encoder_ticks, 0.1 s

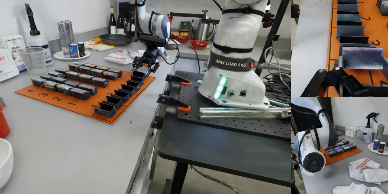R joints -11 47 -34 -124 65 93 -1, 347 -129 38, 12 86 -50, 99 -11 4, 64. Camera 94 594 350, 25 -83 -50, -95 -32 5
1928,2587,1656,633,2791,3111,2032,64

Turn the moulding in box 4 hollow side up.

1906,2640,1674,684,2769,3070,2037,52
